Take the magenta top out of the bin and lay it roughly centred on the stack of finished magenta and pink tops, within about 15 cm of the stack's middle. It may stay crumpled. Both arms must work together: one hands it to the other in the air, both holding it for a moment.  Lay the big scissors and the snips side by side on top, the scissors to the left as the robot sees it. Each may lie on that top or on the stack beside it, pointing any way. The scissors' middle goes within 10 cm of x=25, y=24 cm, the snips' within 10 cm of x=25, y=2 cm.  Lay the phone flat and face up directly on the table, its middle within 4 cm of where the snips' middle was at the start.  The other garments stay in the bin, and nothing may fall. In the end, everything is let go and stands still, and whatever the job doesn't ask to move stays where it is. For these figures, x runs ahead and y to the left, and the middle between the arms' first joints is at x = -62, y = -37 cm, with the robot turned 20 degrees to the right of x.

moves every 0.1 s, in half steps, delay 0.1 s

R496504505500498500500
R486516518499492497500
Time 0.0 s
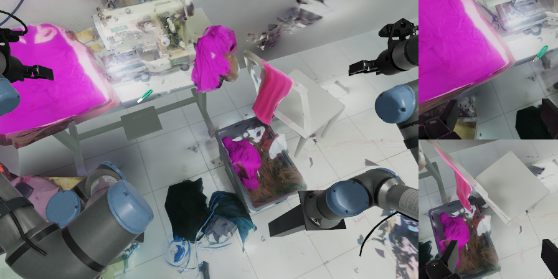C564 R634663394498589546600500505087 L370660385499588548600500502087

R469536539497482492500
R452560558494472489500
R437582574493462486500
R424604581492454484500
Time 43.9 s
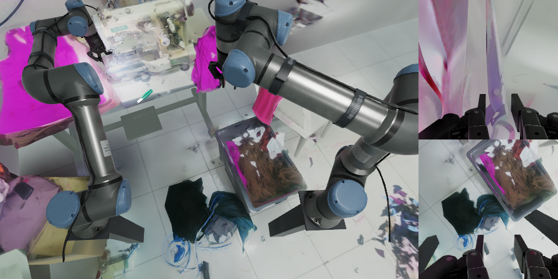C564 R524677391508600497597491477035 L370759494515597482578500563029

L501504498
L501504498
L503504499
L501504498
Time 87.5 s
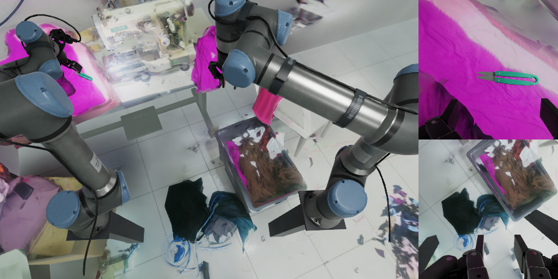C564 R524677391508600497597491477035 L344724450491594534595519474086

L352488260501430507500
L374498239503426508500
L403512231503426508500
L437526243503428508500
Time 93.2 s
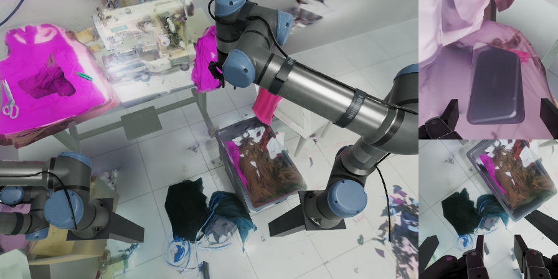C564 R524677391508600497597491477035 L278809332454585526548500587086

L495506502
L497506501500498500500
L497506501
L497506501
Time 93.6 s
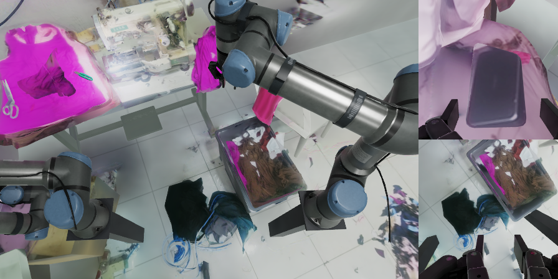C564 R524677391508600497597491477035 L277810332454585526548500588086

L497506501
L497506501
L496504500
L495504502
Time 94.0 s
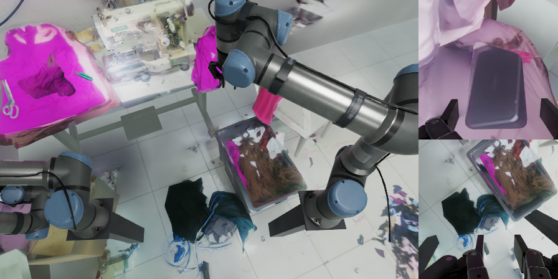C564 R524677391508600497597491477035 L277811333454585526548500588086

L497506501
L497506501
L498504499
hold
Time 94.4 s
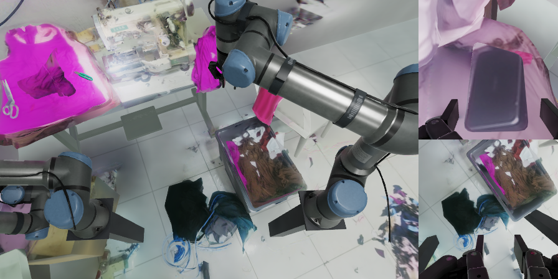C564 R524677391508600497597491477035 L276811333454585526548500588086

hold
hold
L500500500500500500460
L500500500500500500460
L500500500500500500460
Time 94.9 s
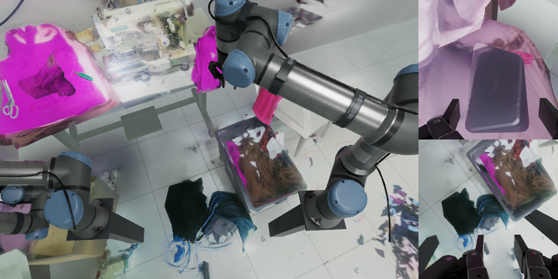C564 R524677391508600497597491477035 L276812333453585525548500588078

L500500500500500500460
L500500500500500500460
L500500500500500500460
hold
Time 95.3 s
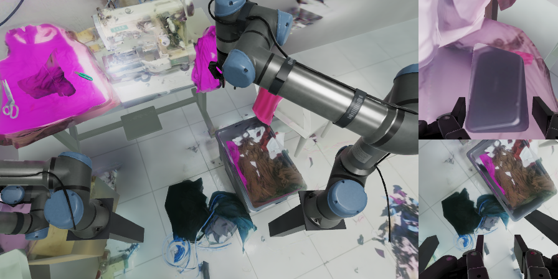C564 R524677391508600497597491477035 L276812333454585525548500588072

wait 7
L500496504
L504486512499500497490
L510472523497502492490
L516454535496502488490
L526440543495504485490
L540430551493504484490
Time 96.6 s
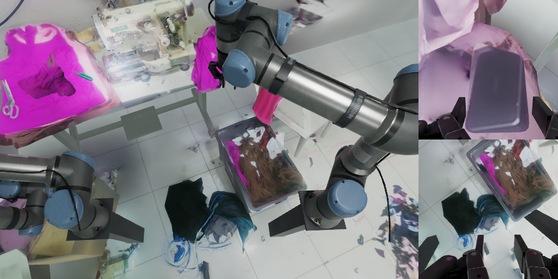C564 R524677391508600497597491477035 L278806337459588524548499587072

L556422553492504484490
L573418554490504483490
L585416550488504482490
L595418543487506484490
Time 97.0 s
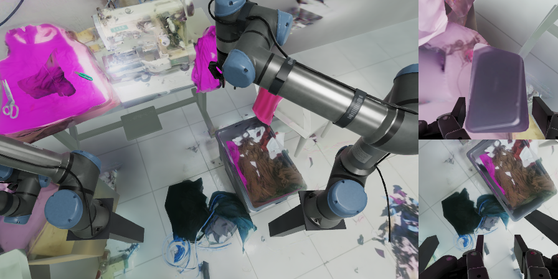C564 R524677391508600497597491477035 L289793347470593520550498586072

L601424533486506486490
L601434522487506488490
L596444513487506490490
L582454506488504493490
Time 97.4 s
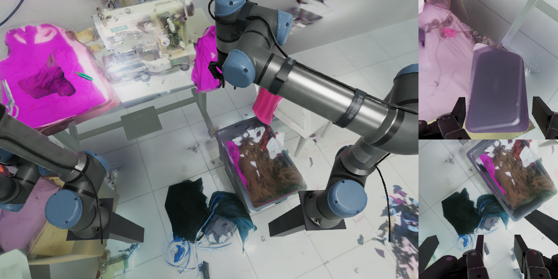C564 R524677391508600497597491477035 L308780353479597513554500584072

L565466501491504496490
L539480499
L518492499
L504498500
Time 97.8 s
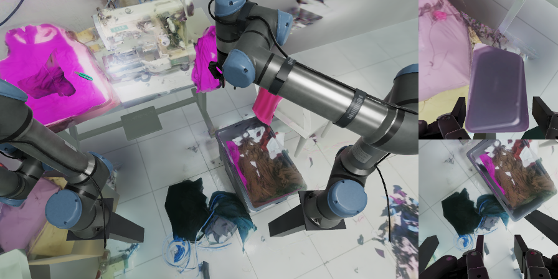C564 R524677391508600497597491477035 L318774353482598508555503583072

hold
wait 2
L505498504498502499490
L517492518497510501490
L534484538496520505490
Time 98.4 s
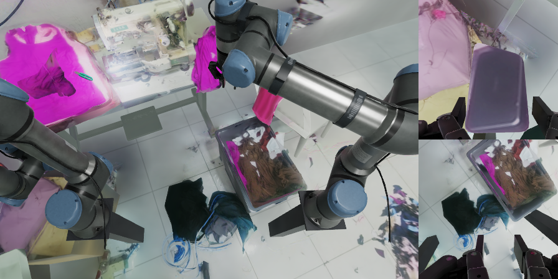C564 R524677391508600497597491477035 L319774353483598508556503583072

L553478556497532507490
L571472568496540509490
L591466574495548511490
L607462576496554516490
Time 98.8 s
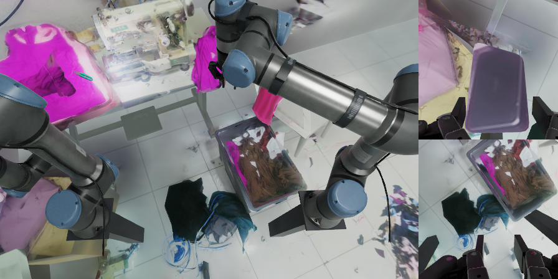C564 R524677391508600497597491477035 L330770363480598509572508569072

L623458574498560516490
L634456568498562516490
L645454557499562517490
L650454546499562517490
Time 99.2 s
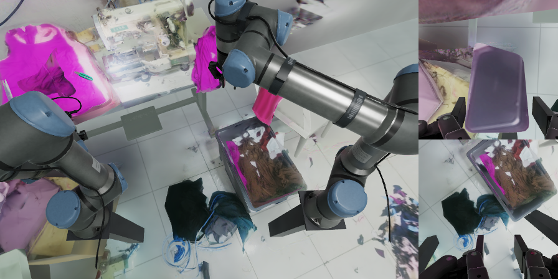C564 R524677391508600497597491477035 L353762377475595516591518538072

L649454533501560518490
L643456520502558516490
L630460510505552515490
L614464501504544510490
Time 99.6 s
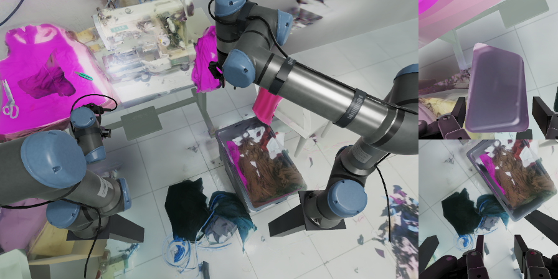C564 R524677391508600497597491477035 L380754382473592527596528502072

L596472494503536510490
L572476493503528508490
L543484496502518505490
L518492499502508501490
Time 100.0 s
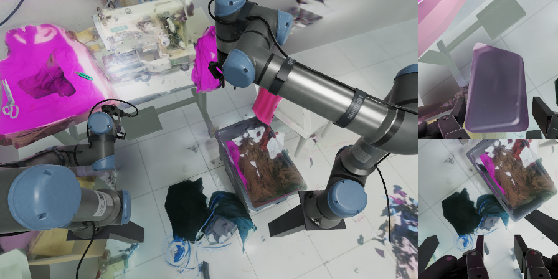C564 R524677391508600497597491477035 L397749381474590535592533482072

hold
hold
hold
hold
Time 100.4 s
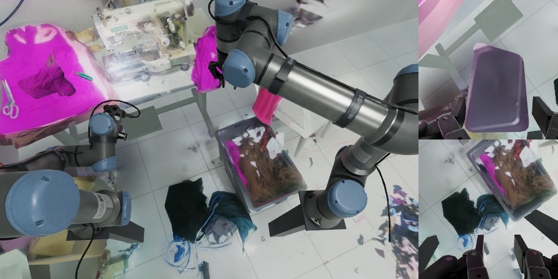C564 R524677391508600497597491477035 L398749381475590536592534480072

L505498515503500499490
L517498553506498492490
L534498607509498482490
L549502654515496474490
L558512681517498468490
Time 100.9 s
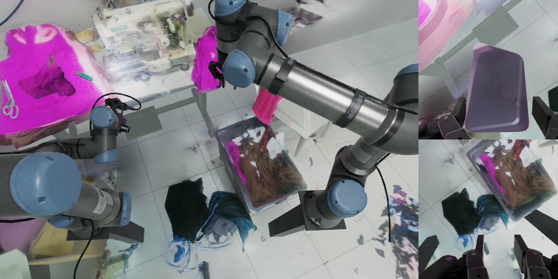C564 R524677391508600497597491477035 L402748394481590539594528482072

L564526693519498465490
L562538685516498466490
L557544662513498469490
L546542625510500476490
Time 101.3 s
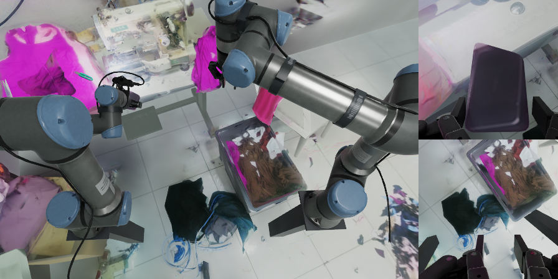C564 R524677391508600497597491477035 L413753427499587549599509486072

L530530579507500483490
L513516536503500493490
L504504510
hold
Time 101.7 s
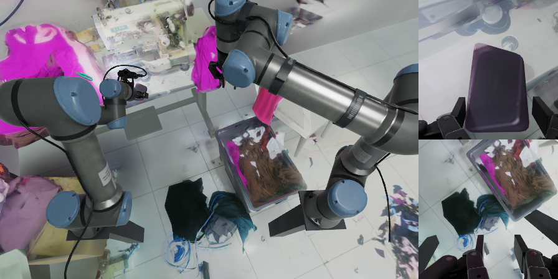C564 R524677391508600497597491477035 L418758441508585552599500486072

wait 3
L500504500
L499508502
L499508502
L501508503
L501506503
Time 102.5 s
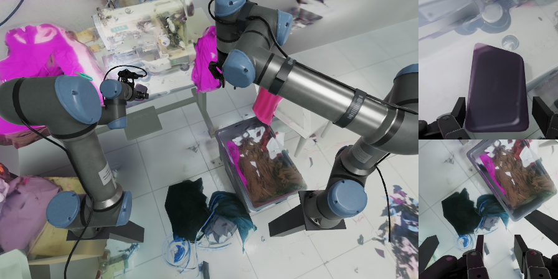C564 R524677391508600497597491477035 L418759441508585552599500486072

L501506503
L501504503
L501504503
L501504503
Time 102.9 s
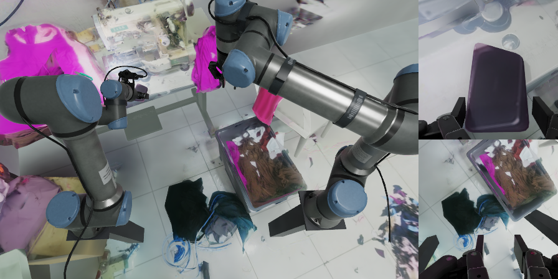C564 R524677391508600497597491477035 L418760442508585552599500485072

L499504502
L499504502
L499504502
L501506503
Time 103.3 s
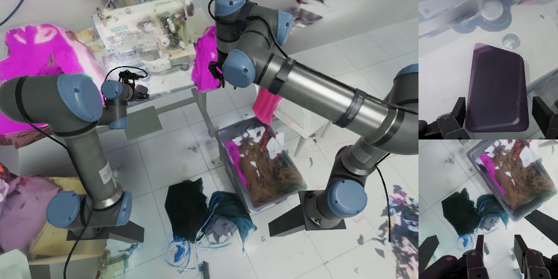C564 R524677391508600497597491477035 L418761442508585552599500485072

L501504503
L501504503
L499502502
hold
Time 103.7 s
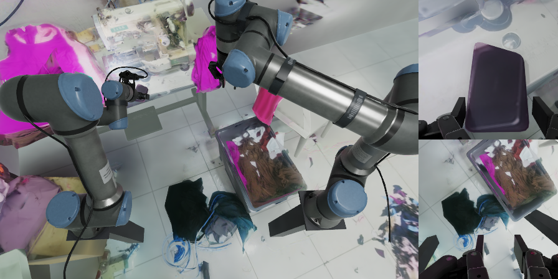C564 R524677391508600497597491477035 L418762442508585552599500485072

hold
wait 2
L500500500500498500515
L500500500500498500515
L500500500500500500515
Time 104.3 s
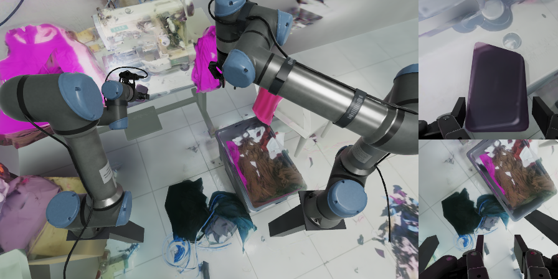C564 R524677391508600497597491477035 L418762442507585552599500486075

L500500500500500500508
hold
hold
hold
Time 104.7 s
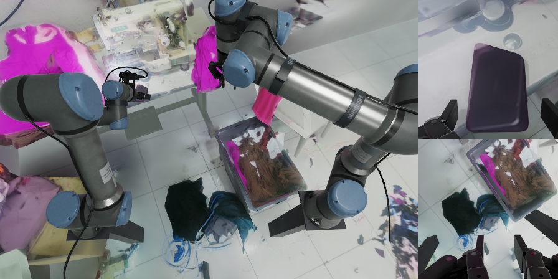C564 R524677391508600497597491477035 L418762442507585552599500486087

hold
L500482496
L496440488
L494390472
L493362458
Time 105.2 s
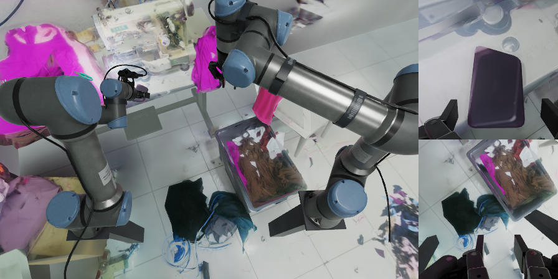C564 R524677391508600497597491477035 L418756441507585552599500486087

L494370450
L495408459
L498456478
L499490493
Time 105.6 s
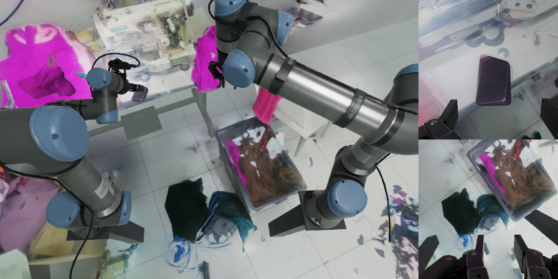C564 R524677391508600497597491477035 L417735434507585553599500486087

hold
hold
hold
hold
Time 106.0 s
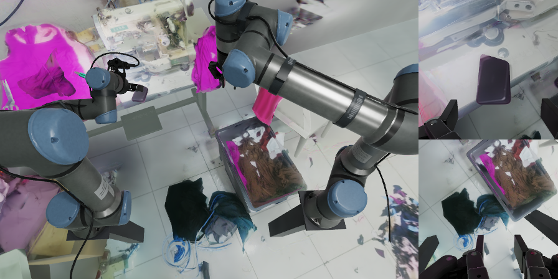C564 R524677391508600497597491477035 L417735433507585552599500486087

hold
hold
hold
hold
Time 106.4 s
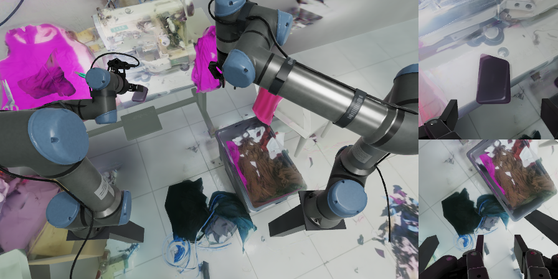C564 R524677391508600497597491477035 L417735433507585552599500486087

hold
hold
hold
hold
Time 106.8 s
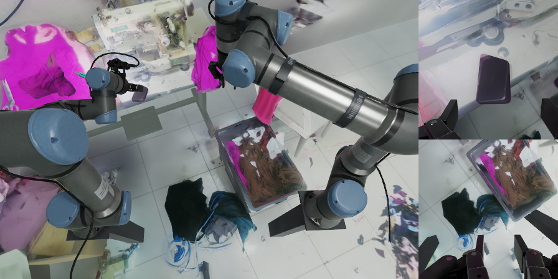C564 R524677391508600497597491477035 L417735433507585552599500486087

done
